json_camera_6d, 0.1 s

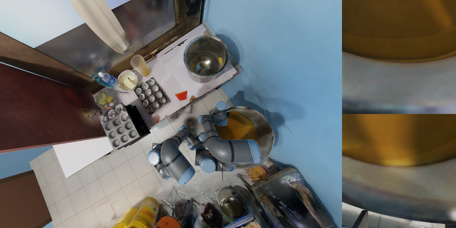R 472 -8 1273, 22 19 96, -73 68 4, 88. L 379 210 1268, 39 8 92, -2 100 -8, 88. Camera 1956, -13 -8 -99
{"right": {"position": [0.472, -0.008, 1.273], "rotation": [0.645, 0.707, -0.290, -0.730, 0.682, 0.039], "gripper": 0.088}, "left": {"position": [0.379, 0.210, 1.268], "rotation": [0.922, -0.010, -0.386, -0.024, 0.996, -0.081], "gripper": 0.088}}

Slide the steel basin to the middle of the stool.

{"right": {"position": [0.474, -0.006, 1.272], "rotation": [0.645, 0.706, -0.291, -0.730, 0.683, 0.038], "gripper": 0.088}, "left": {"position": [0.379, 0.210, 1.268], "rotation": [0.922, -0.010, -0.386, -0.023, 0.996, -0.081], "gripper": 0.088}}
